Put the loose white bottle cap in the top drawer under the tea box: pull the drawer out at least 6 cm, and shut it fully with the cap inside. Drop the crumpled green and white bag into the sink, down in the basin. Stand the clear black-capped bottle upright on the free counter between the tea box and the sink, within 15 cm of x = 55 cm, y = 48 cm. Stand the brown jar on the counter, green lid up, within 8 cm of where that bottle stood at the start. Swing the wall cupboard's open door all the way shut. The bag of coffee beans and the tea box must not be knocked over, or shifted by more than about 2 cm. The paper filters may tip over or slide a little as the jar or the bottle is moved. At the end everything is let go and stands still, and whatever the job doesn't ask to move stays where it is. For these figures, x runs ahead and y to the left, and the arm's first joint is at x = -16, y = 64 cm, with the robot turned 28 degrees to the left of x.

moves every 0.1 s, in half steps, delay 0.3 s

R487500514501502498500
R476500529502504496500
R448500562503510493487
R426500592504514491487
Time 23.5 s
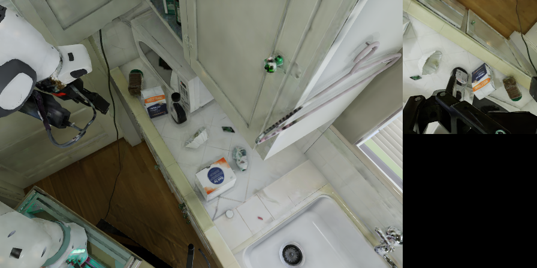C563 R428654352510598516409502542084e367588233

R402500621505518489478
R392498640505520489487
R386496653507522490476
R385496659507524490485
R390496659505524489476
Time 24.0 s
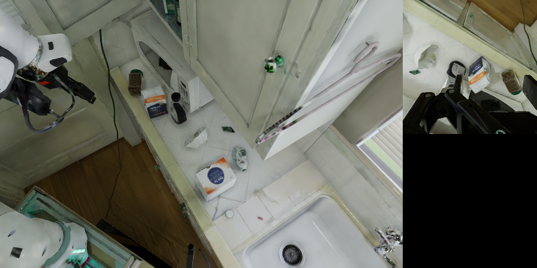C563 R419655361516597516412507547071e366586237

R398496660504524486483
R401494664504524486480
R399494667506526487488
R395494666506526487479
R394492663506528487488
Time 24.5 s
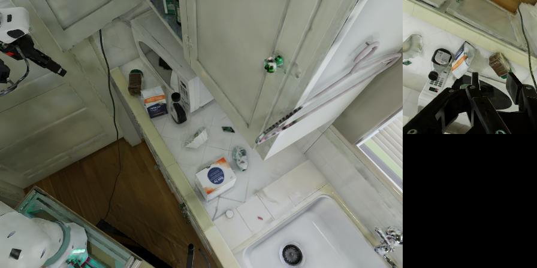C563 R395655386527595518419513558035e367581254

R389486661515530487480
R385482659523534484489
R391478637534536482488
R394478615542538479500
R412476585546536476500
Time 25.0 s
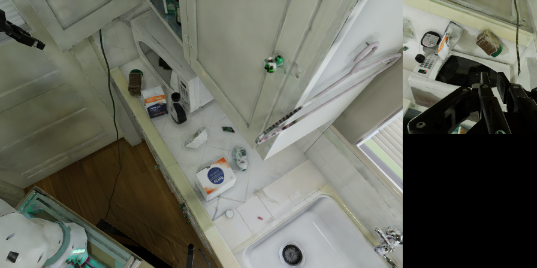C563 R372654415545587520431519570008e377580286

R427468561546532475500
R461468559539528476500
R489470563533522480500
R530476579521518487500
R558484591512514492500
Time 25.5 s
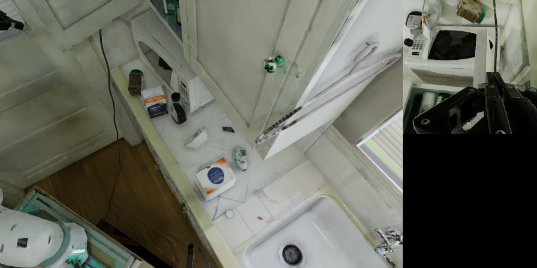C563 R354651431561573531446508584000e380589310

R575488588506510496500
R577492578503506499500
R566492549
R555490524
R551488503
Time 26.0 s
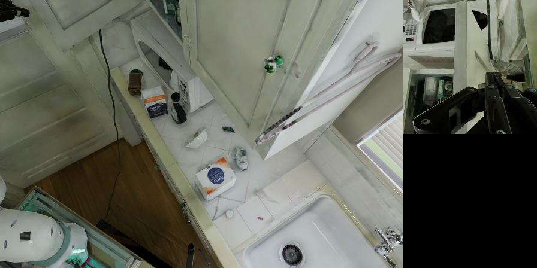C563 R359648444570562535456500590000e377596320

R551486488
R560486468
R568486451
R582486434
R599486426499496497500
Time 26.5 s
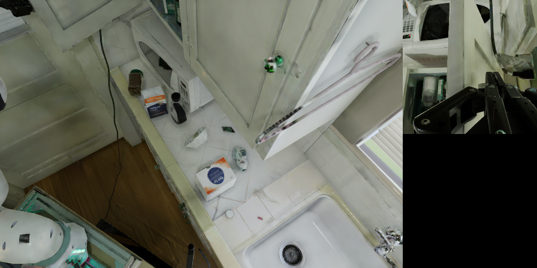C563 R369649449570563534457499590000e380596320

R620486418500496496500
R636486412498494495500
R651486412498494495500
R658488411498496495500
R655490412
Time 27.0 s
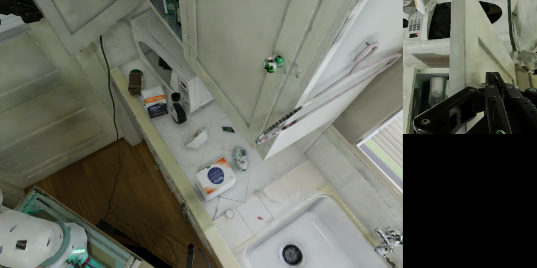C563 R379649441569564535456498590000e384589310

R649490415500496496500
R643490424
R644492433498496499500
R644492442
R644492452498496499500
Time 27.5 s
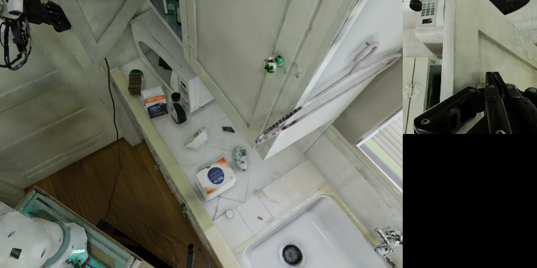C563 R406648431569563536454499589000e384581292

R644494468
R643494478498494499500
R641492493498494499500
R638492505498494499500
R630494518498494499500
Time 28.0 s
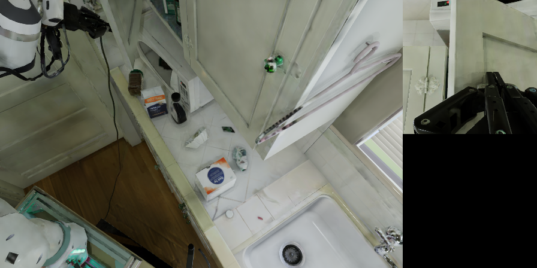C563 R436648423568563537453499588000e385579284

R624494531499492497500
R617494543499492497500
R611494550499492497500
R602494552499494497500
R595492553499494497500
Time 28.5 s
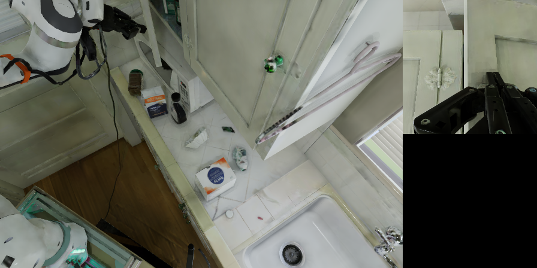C563 R458648422567564538451499587000e390579286

R578492550
R567490547
R556490542
R548490539
R536490532
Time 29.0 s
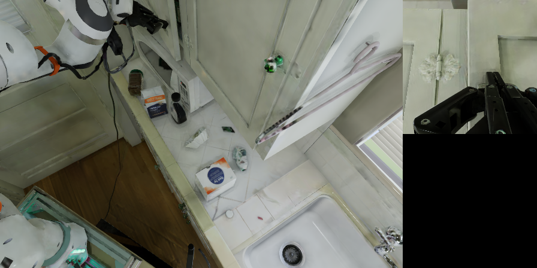C563 R476648429566565539450499587000e399583294

R527490523
R519490517
R515488511
R515488511
R515488511
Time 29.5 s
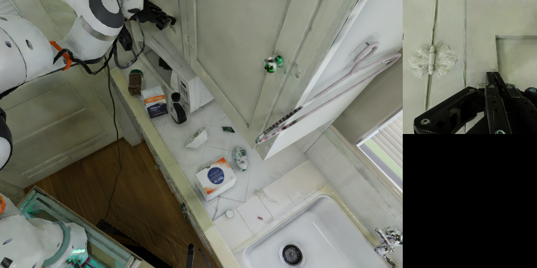C563 R481649433566564539449499586000e403585298

R515488511
R515488511
R499488502
R483488490
R467500461505502504514
R453510429507506510505
R460536379509514524514
R472556341513520534506
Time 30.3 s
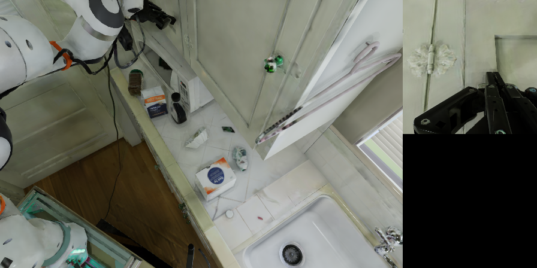C563 R481648433565564540448500586002e402585297

R490570312518524543522
R497580295519526546514
R497584291521526547526
R490584292521526547517
R486584297521526547523
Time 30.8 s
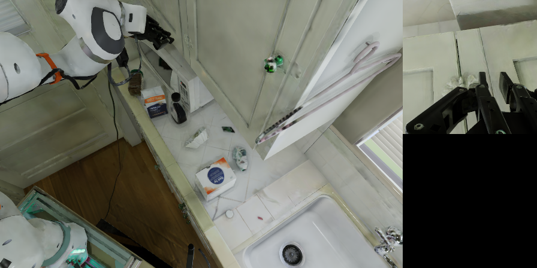C563 R479656417556572540457484589022e397581288

R479584300520526548514
R478582313520524548523
R478578324523524547515
R484572344524524546516
R492566361523524543508
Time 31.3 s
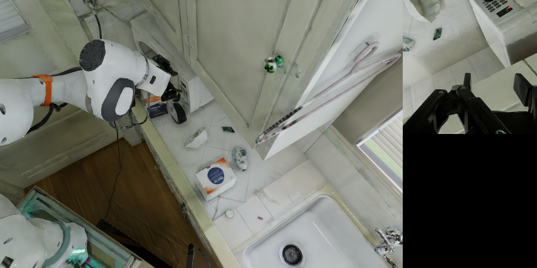C563 R484672382540582541482463591056e391578274

R500558382523524541511
R506554398521524540500
R510546419521524540505
R515540432520524538500
R520532450521522536500
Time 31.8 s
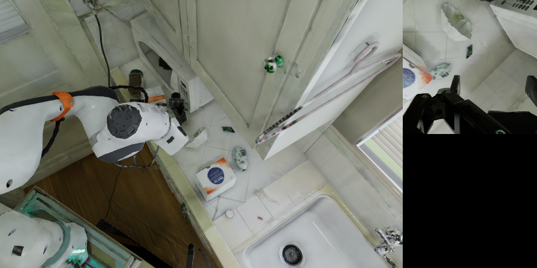C563 R491685353528584546510450586078e393578261

R528524462520522533500
R535524470517522530500
R541524472516522529500
R544528476514522528500
R546530475512524527500
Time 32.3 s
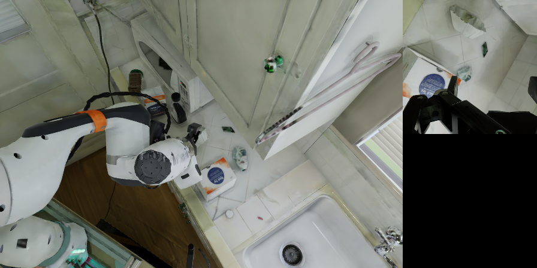C563 R498691340521583551532445577081e398579257

R549530474511524529500
R552530473511524529500
R552530471509524528500
R555532470510524526500
R555534470508524526500
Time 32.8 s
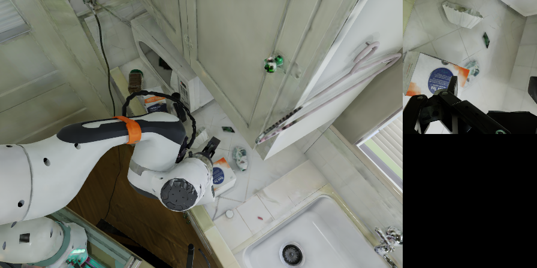C563 R509695331517580557554444563081e404580267

R557538466509526528500
R556540462509526528500
R556540463510528531500
R555540465512528532500
R555538470514530533500
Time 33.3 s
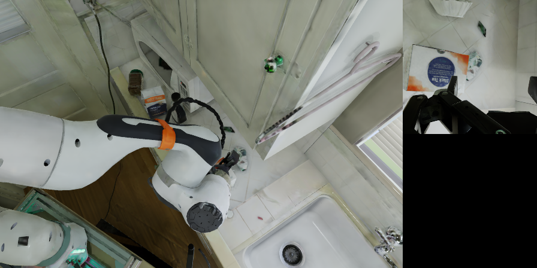C563 R519697325516578560569447550081e408583285

R557536471514530533500
R557536471516530533500
R561538472518530532500
R563540476518530532500
R567546482520530533500
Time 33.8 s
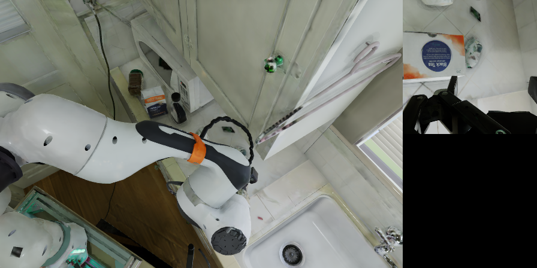C563 R531702316516576563583456533081e420592298

R571552488521530531500
R574560502524528530500
R574566511525526528500
R572574525525524527500
R570578534524522524500
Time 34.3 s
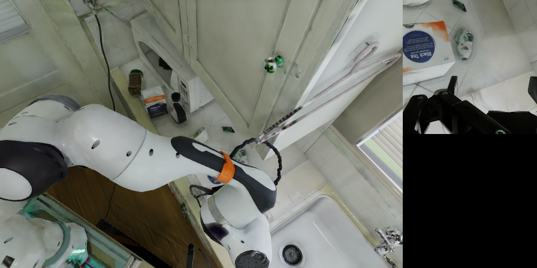C563 R543708311516573566592465516081e432601300

R567580547526518520500
R564580557526514516500
R561580564527512514500
R559580568527512514500
R559580568527510512500
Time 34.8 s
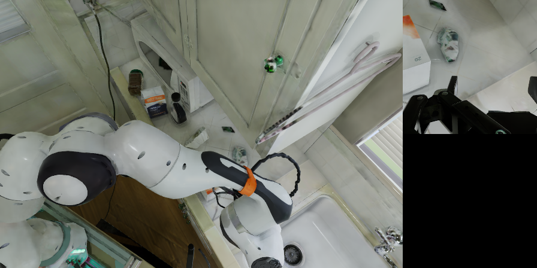C563 R556721314518567572596473500081e446615300

R562580567526510511500
R558578567526510511500
R553576567525508513500
R534568570522502514500
R518562572521498516500
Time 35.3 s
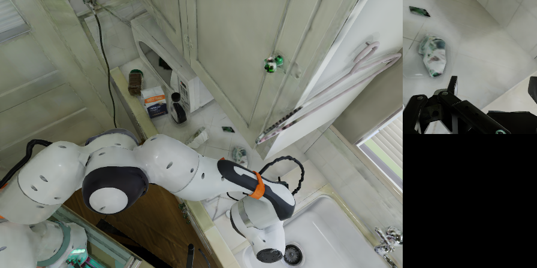C563 R566739327520557580597477492081e456634299

R498548569518492519500
R481534566517488521500
R466522562514484522500
R454514554512480523500
R447512551511478525500
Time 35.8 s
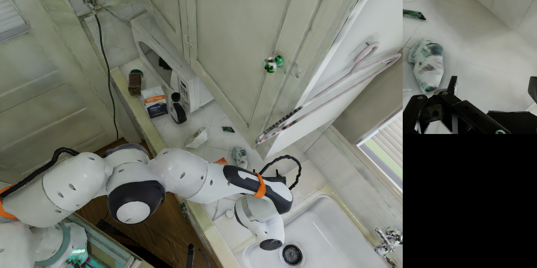C563 R568753340515551585598483493081e461650297

R444510547510478526500
R446508542509480524500
R451508535507482523500
R469502521505488518500
R483494510504492515500
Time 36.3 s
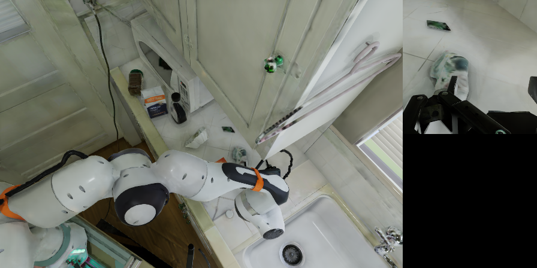C563 R559759351499547588600492505081e461657297

R491488500505496513500
R495486496503498512500
R495486496503500512500
R495486498503500512500
R495488498504500511500
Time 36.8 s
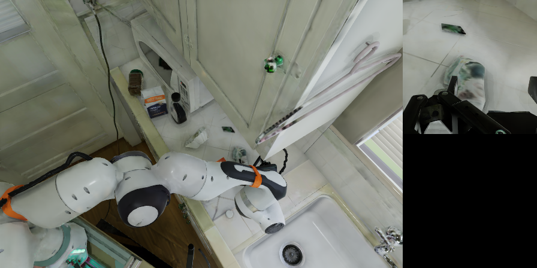C563 R555761355492546588599495512081e462661297

R496492498502500505500
R498496499
hold
hold
hold
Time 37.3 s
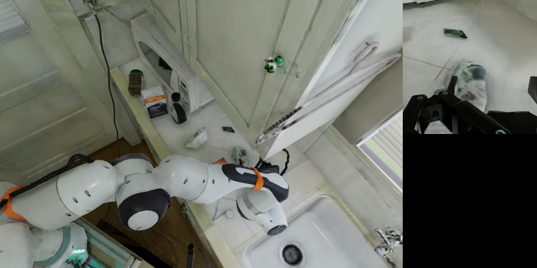C563 R554759354489544589599500512081e462662295

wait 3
R488506512498496499500
R476512524496490498500
R462518540494486499500
R459522547495484498500
R463524543495484498500
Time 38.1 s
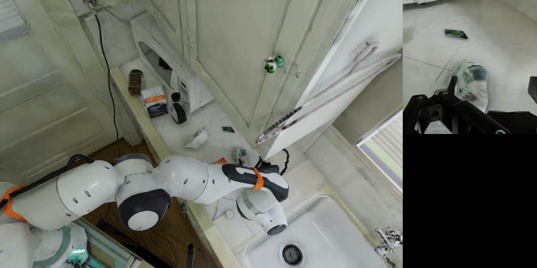C563 R554759355489544589599500512081e462662295

R474528534497488497500
R483530523497492497500
R490532517499494497500
R494530513
R498524510
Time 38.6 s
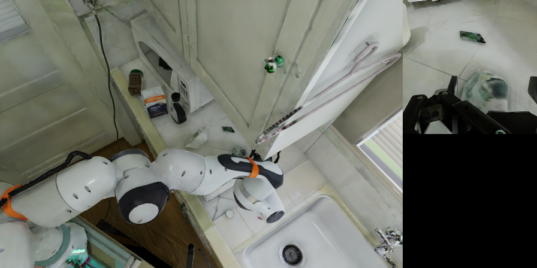C563 R547762363480546586598502521081e461662299

R500524509
R502522510
R504524511
R504526511
R508522508
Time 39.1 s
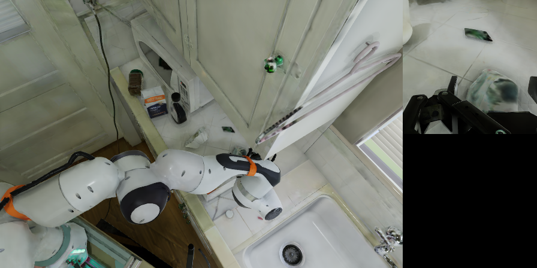C563 R545765365478546586597502524081e460665299

R509520504
R512514503
R513512501
R513510501497502497460
R511510500497502497460
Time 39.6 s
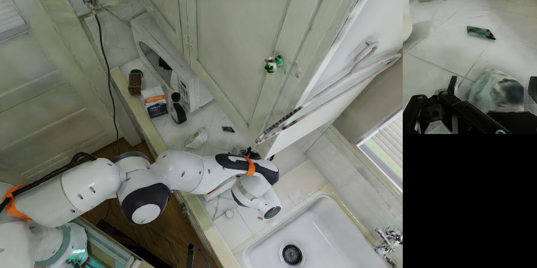C563 R544767367477546586597502525081e460668299

R509510500499502497460
R504508500498502499460
R503504499500502500460
R500508496498500499460
R496516494498500499460
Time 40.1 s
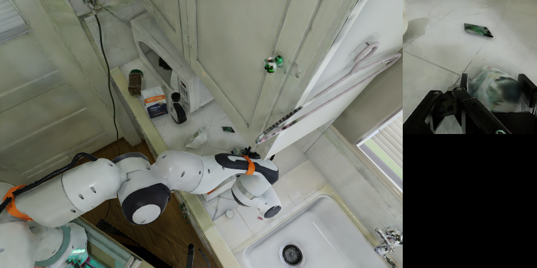C563 R545768367478547586597500524055e460668299

R490520493497500501469
R490522493496500500470
R490522493496500500471
R490522493496500500471
R490522493
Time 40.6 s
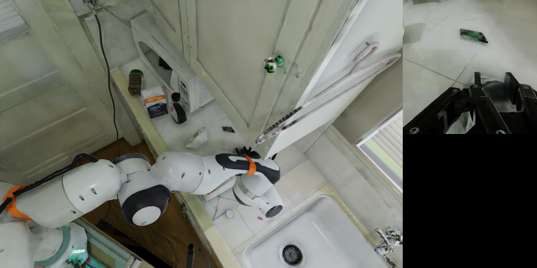C563 R546766368479546586597500524030e461669298

R490522493
R490522493
R490522493
R490522493
R490522493
R490524493
R490524493
R488524492
R488524492
R488524492
R488524492
R497512483
R503500473498500499490
R513486460
R523474449499500497490
R536470433496504494473
R547468424493508490477
R557466422491512485485
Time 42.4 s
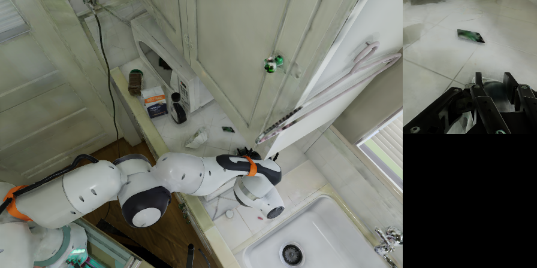C563 R548764366480546587597500522025e461668297

R565466424489516480493
R500500500500500500500
R500500500500500500500
R489506510
R497502503
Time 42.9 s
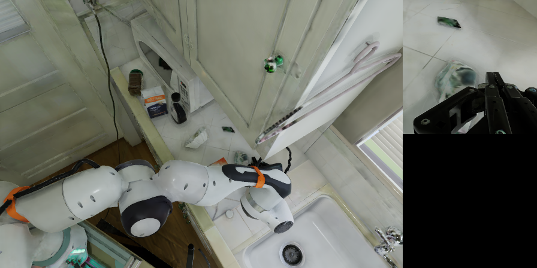C563 R560761353490550586599494515000e463666292

hold
hold
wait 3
R489498504499498502540
R479496508497498501540
R470496513497496503540
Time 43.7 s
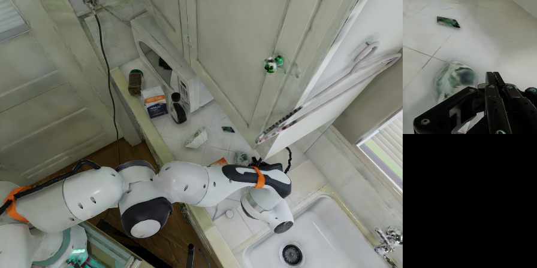C563 R559761354489549586599494515000e463667292

R460494515497496503540
R454492515497496503540
R450488513497496503540
R449486510497496503538
R447488507497496501529
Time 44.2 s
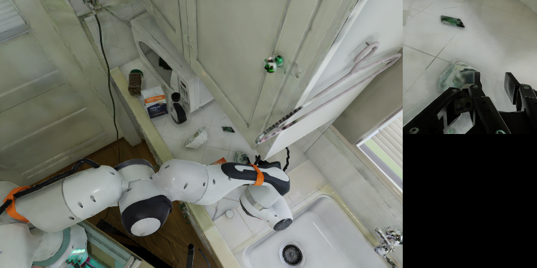C563 R557762355487550585598496517035e463666293

R448494508497496501520
R448500510498498499512
R458510512
R466516513
R474512510
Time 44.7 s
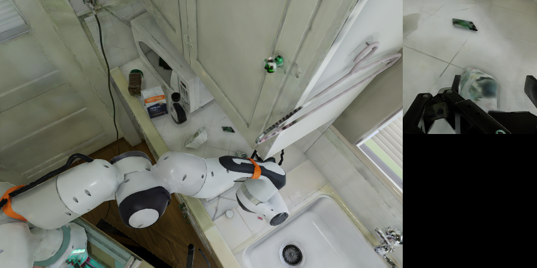C563 R551763358484552584598499520076e462662297

R480512506
R485512504
R488514503
R488514503
R488518501
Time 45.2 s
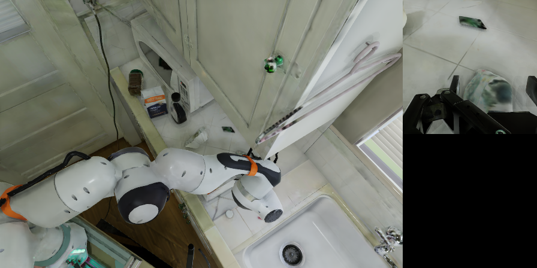C563 R547766360483552583598500520078e461661299

R491520500
R493518501
R495514502
R497508503
R498504504
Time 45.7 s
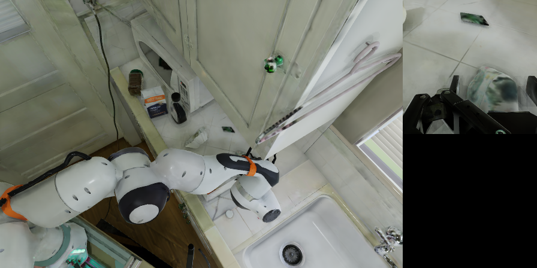C563 R546768361483553583598500520078e461662299

hold
hold
hold
hold
hold
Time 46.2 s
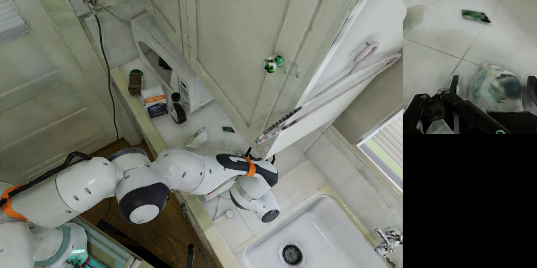C563 R546770361483553583598500520078e461662299

hold
hold
R499502502501500498460
R500502500500500500460
R498504499500500500460
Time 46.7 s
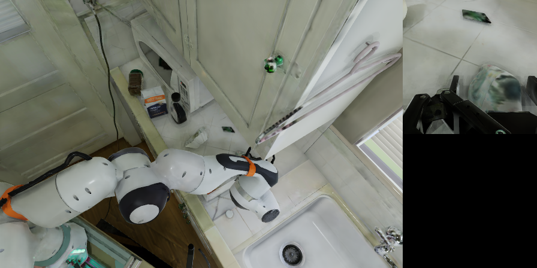C563 R546769361483553583598499521078e461662299

R497506497500500500460
R496504494498502499460
R496504494498502499460
R496504494498502499460
R496504494
